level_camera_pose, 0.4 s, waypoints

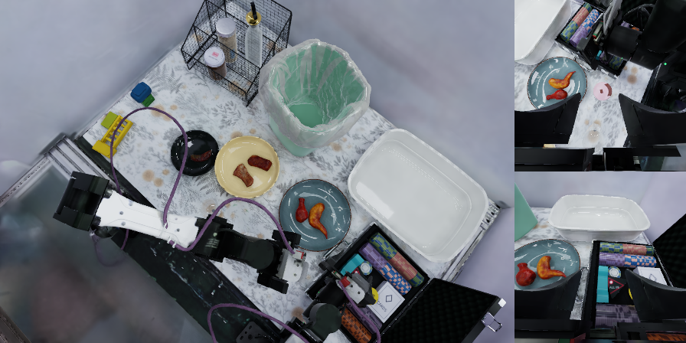R 261 874 -42, 71 16 69, 71 -11 -70, 91. L 83 808 -31, 82 51 -25, -28 -1 -96, 76. Camera 963, 0 97 24, 100 0 0
R565719239571516569571489430091 L521702242582551475472499404076

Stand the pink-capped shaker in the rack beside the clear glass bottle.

L522704241583550475472499404077
